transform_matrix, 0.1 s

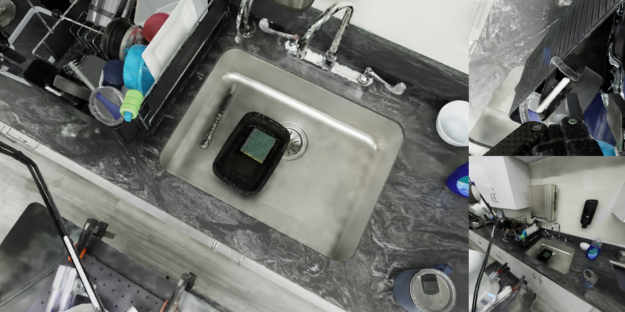R 410 360 245, 12 -53 -84, 87 46 -16, 24. Camera 255 -222 943, 26 15 -95, 48 -88 0
matrix: -0.469 0.875 0.122 0.410 0.714 0.456 -0.530 0.360 -0.520 -0.162 -0.839 0.245; gripper: 0.024

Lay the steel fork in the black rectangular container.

matrix: -0.440 0.883 0.166 0.424 0.725 0.458 -0.514 0.377 -0.529 -0.106 -0.842 0.222; gripper: 0.025
